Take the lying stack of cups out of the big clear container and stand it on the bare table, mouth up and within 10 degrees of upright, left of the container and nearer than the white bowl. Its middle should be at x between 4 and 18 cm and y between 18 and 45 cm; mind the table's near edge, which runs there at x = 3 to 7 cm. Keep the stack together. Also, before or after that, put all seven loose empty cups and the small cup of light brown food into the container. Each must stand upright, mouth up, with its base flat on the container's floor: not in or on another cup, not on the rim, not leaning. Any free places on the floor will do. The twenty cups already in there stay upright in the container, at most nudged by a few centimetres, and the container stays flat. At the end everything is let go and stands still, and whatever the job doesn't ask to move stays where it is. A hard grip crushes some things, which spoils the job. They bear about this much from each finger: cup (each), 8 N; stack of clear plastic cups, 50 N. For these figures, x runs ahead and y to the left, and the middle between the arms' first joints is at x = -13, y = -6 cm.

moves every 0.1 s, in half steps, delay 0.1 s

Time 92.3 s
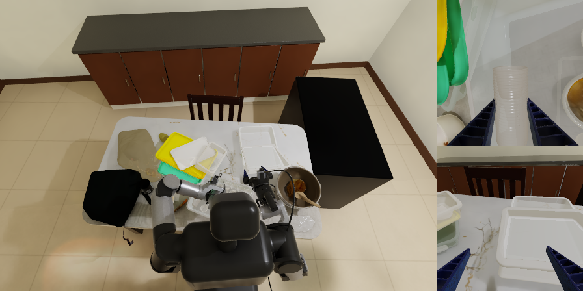C558 R553789391477524594597502523104e587782263 L474826365466584543580550466042e444735338

L509492495
L516484491
L522480494
L520478495
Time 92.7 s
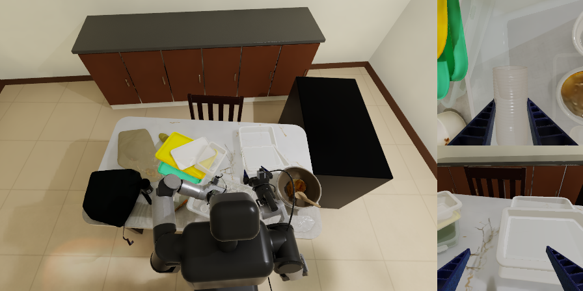C558 R553789391477524594597502523104e587782263 L476825364465584542579550466042e446734339

L520476495e521472508
L522476494e524468508
L519474497
L514480495
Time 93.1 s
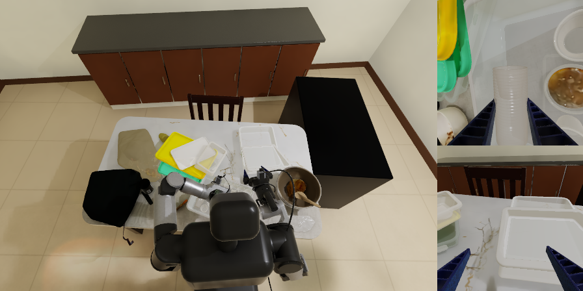C558 R553789391477524594597502523104e587782263 L480820362466584542580550466042e449730340

L510476499
L506470500e507464505
L503466503e507456505
L501466507
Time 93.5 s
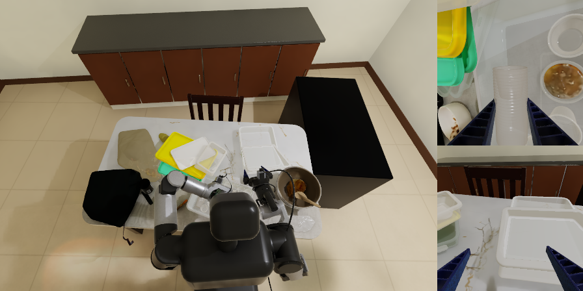C558 R553789391477524594597502523104e587782263 L481816361466584542580550466042e450726340

L498476504
L501476504
L501472501
L503466503e504458499
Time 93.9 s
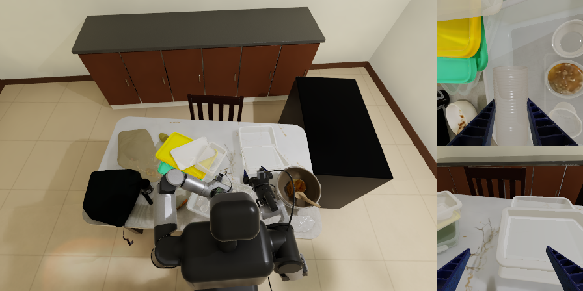C558 R553789391477524594597502523104e587782263 L481811361466584542580550466042e450721341

L503466503e507452499
L500478506
L498480504
L499474501
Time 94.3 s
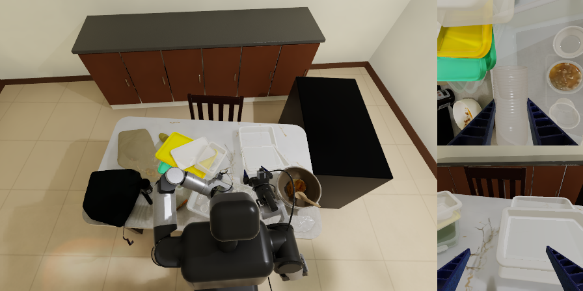C558 R553789391477524594597502523104e587782263 L481806361466584542580550466042e451715340

L501468504
L503468503e502462496
L503478503e507466496
L500490506
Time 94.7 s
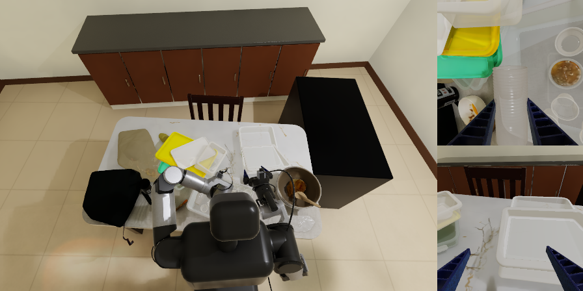C558 R553789391477524594597502523104e587782263 L481801361466584542580550466042e451710340

hold
hold
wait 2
L504502499497500497490e494502500
L515514492492504488490e479510500
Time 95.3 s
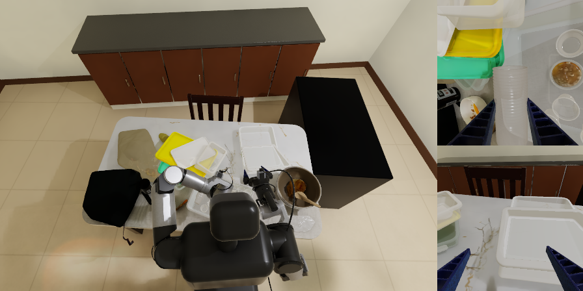C558 R553789391477524594597502523104e587782263 L481800362466584543580550465042e450709340

L531528483487508477490e459522499
L544536477482512468490e441536497
L557534473480514456490e424546490
L562526479482514449490e408550481
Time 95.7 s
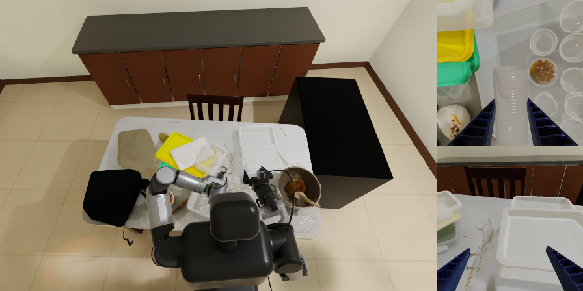C558 R553789391477524594597502523104e587782263 L488806359486592535584530456042e441714339

L560510486489516446490e400554469
L554492497497516443490e392556454
L539474511506516444490e390552437
L519456524516514448490e391542423
